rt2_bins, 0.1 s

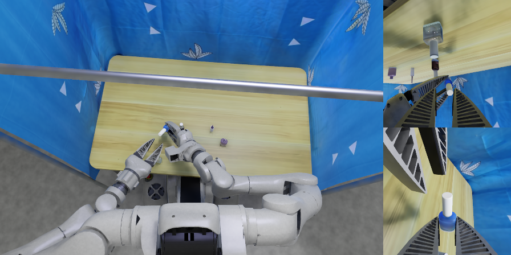R 419 95 102, 68 51 -53, 59 6 81, 31. L 330 143 137, 80 -44 -41, 52 85 9, 34. Camera -5 -8 1299, 33 0 -94, 0 -100 0

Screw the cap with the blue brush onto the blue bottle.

0 131 138 122 149 148 117 255 126 131 130 99 145 144 180
